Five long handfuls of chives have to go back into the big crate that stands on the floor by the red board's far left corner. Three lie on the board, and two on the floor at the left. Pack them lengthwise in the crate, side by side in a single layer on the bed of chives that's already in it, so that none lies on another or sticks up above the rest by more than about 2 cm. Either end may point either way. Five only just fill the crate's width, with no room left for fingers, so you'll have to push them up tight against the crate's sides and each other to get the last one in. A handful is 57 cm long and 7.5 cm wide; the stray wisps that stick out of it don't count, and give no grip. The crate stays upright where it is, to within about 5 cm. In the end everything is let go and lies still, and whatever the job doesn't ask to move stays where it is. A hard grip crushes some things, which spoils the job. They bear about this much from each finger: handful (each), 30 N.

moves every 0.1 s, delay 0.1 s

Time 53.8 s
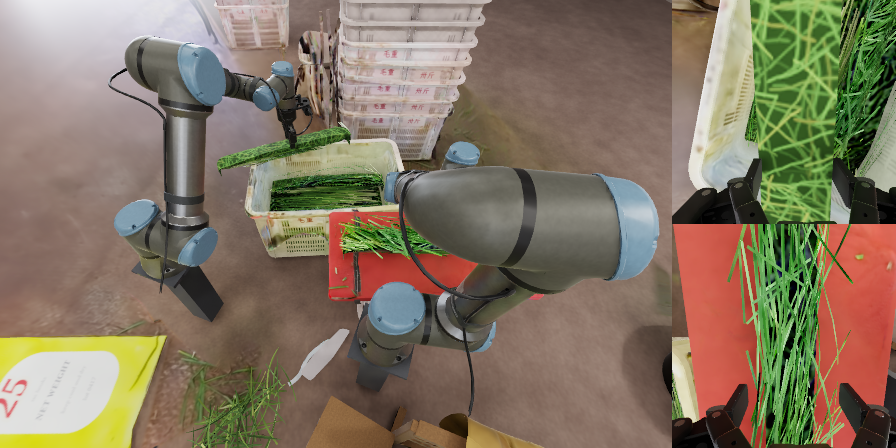C551 R577705406499600500502500400087 L457711526500600500533500406070

L579502498499515500500
L577503497500515500500
L564503498500512500500
L553503498500511500500
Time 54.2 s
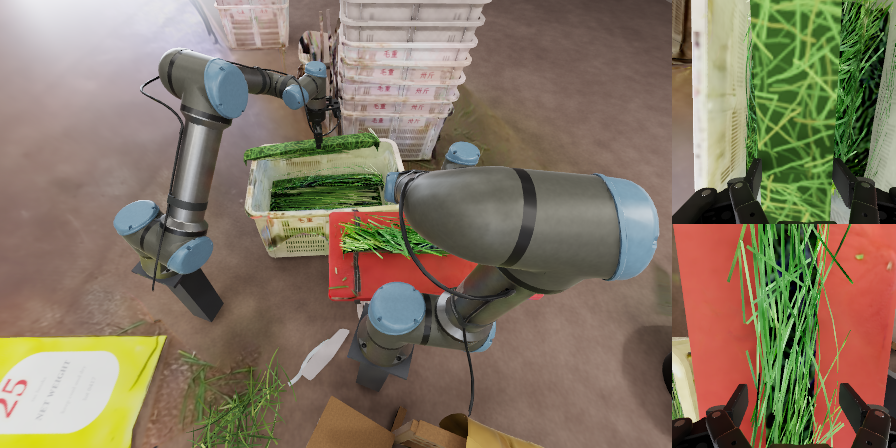C551 R577705406499600500502500400087 L486711525500600500514500401070

L534503499499507500500
L523503498499505500500
L510503498
L505503498
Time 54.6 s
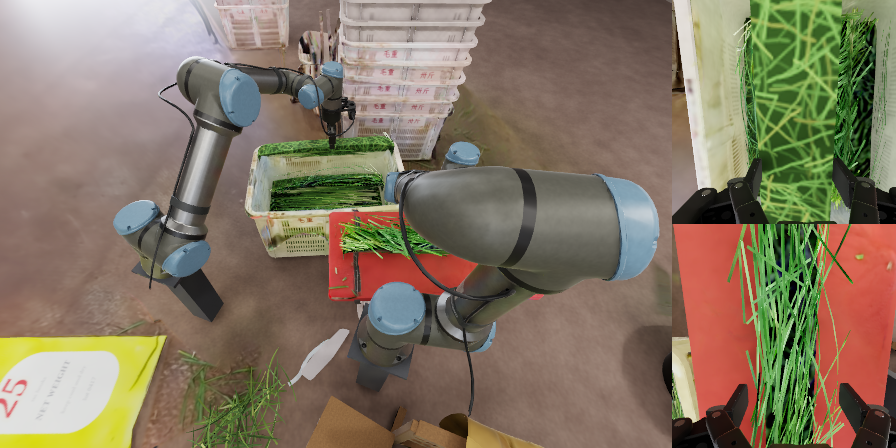C551 R577705406499600500502500400087 L498712525500600499505499400070

L501503499
L501503499
L501503499
L501503499
L501502499
hold
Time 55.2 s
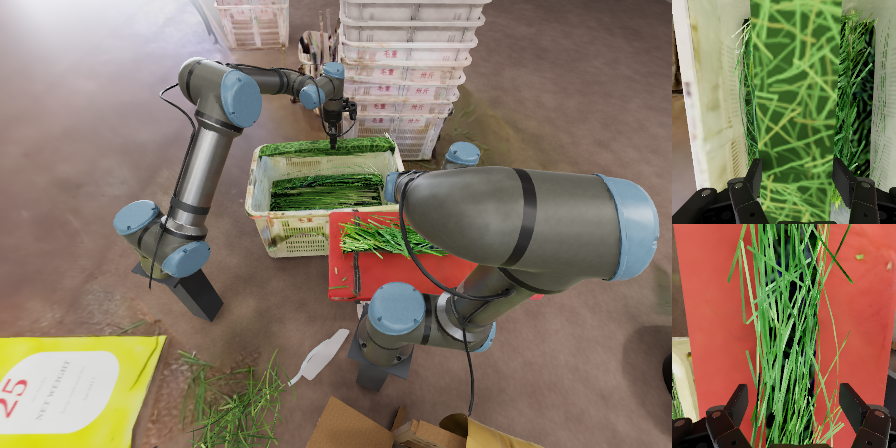C551 R577705406499600500502500400087 L498712525500600499505499400070

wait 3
R500504500 L500505499501500500500
R499508500 L500511499503500500500
R499517500 L499526498505500500500
R499523500 L498537498507500501500
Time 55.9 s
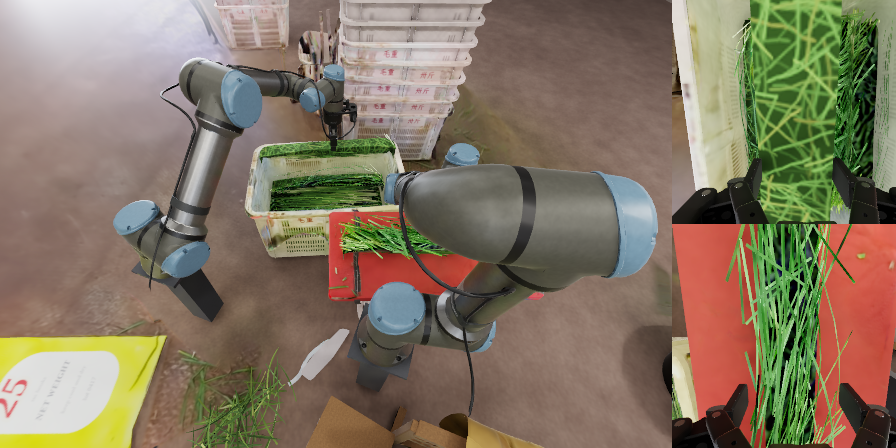C551 R577706406499600500502500400087 L499715525500600501505501400070

R499522500 L498553497510500501500
R499516500 L499561497512500501500
R500511500 L498569496514500501500
R500510500 L498569496514500501500
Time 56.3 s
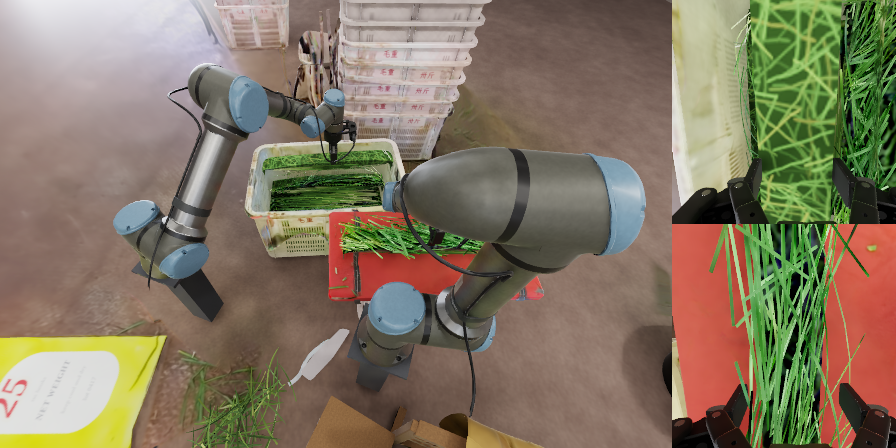C551 R577713406499600500502500400087 L499733524499599514505514401070

R500509500 L498569496513500501500
R500509500 L498568497512500501500
R500510500 L498562497509500501500
R499510500 L498555497506500501500
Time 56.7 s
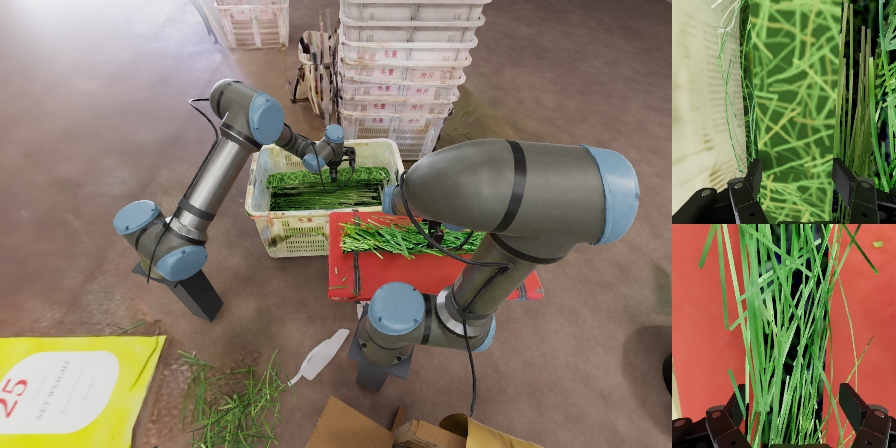C551 R577716407499600500502500400087 L498758523499595530504530405070

R499508500 L499547499
R499507500 L499544500
R500504500500501500485 L499537501
R500503499500501500485 L499532502
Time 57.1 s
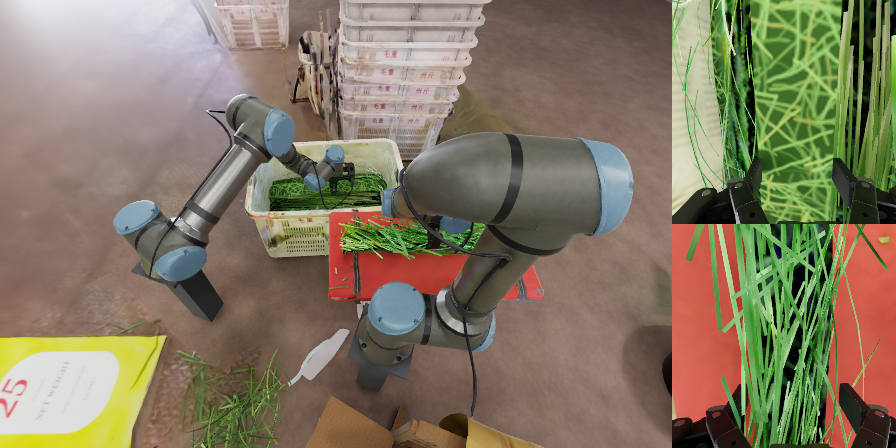C551 R577719407499600500502500400087 L498776522498594533504533406070

R500501500500501500486 L499523506
L498520508
L498513510
L499509509
